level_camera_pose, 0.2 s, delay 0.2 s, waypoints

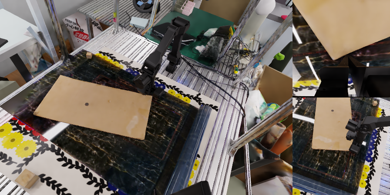R 108 782 624, 1 100 2, -81 0 59, 0. Camera 797, 11 79 60, 99 -13 0
R527695406501600502419500559000

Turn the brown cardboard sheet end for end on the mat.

R527695400501600502417500556000
